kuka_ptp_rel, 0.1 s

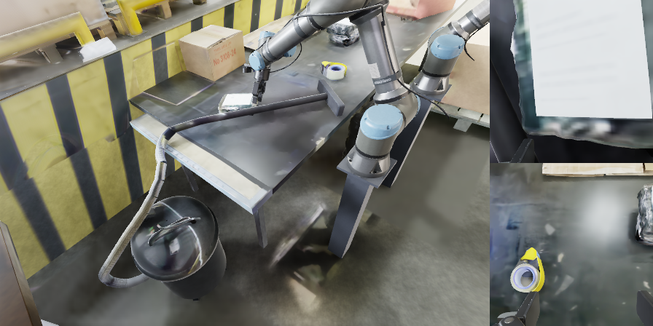R joints -73 -54 -110 -78 83 15, 372 -388 428, 50 1 -87, 1 -100 -1, 88. L joints -92 -120 -97 -59 117 -29, 597 297 46, -7 45 -89, 40 -80 -44, 88. Camera -184 1078 753, 54 -44 -72, -72 -69 -12

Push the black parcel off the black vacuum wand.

L: PTP_REL {A1 0.21, A2 -0.55, A3 0.87, A4 -0.22, A5 0.03, A6 0.22}
